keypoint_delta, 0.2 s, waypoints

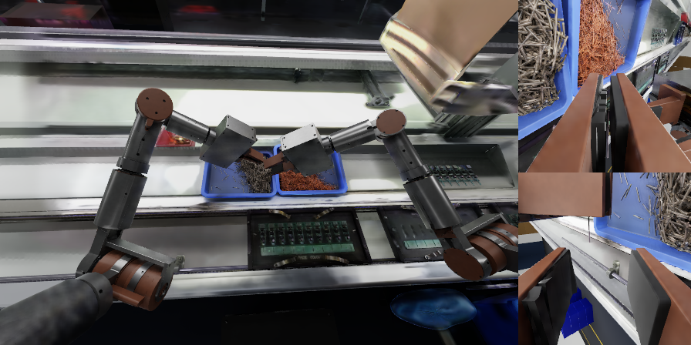R 59 445 304, -82 57 -4, 57 82 4, 30. L 20 459 343, 82 57 4, 57 -82 2, 3. Camera 597, 4 84 54, 100 -5 0

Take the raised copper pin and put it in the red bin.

R536478466499499500506505500 L434469543452559512450544513
